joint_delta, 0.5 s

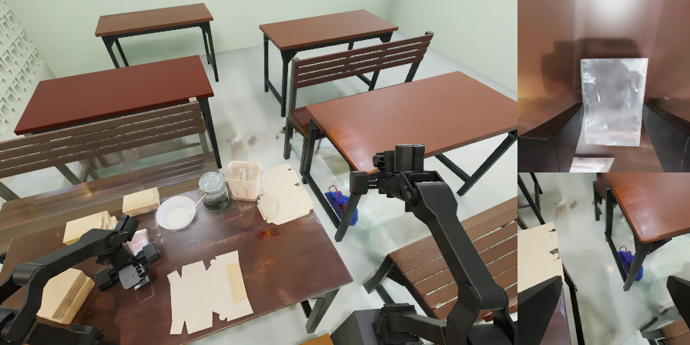R joints -1 70 74 -44 0 1, 354 -407 275, 76 -1 -65, -2 -100 -1, 86. L joints -11 88 45 -47 0 138, 227 354 13, 0 0 -100, -51 86 0, 46. Camera -111 -55 854, 67 -2 -75, -6 -100 -3

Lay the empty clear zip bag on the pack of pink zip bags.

L499477525453500499498
